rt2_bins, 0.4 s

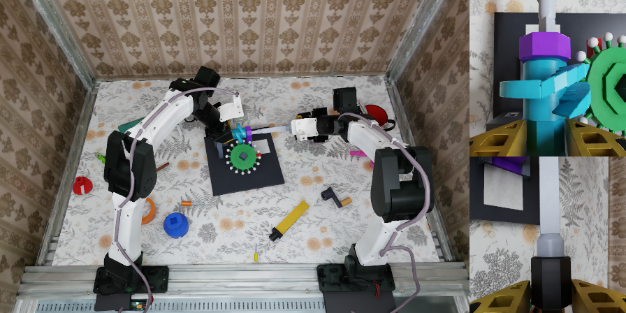R 434 -183 115, 46 59 -67, 77 12 63, 27. L 405 36 126, 4 -49 -87, -98 -17 5, 26. Camera -161 0 965, 50 2 -87, 0 -100 -2

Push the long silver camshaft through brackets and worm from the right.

0 126 137 128 128 128 128 255 128 128 128 128 128 128 255
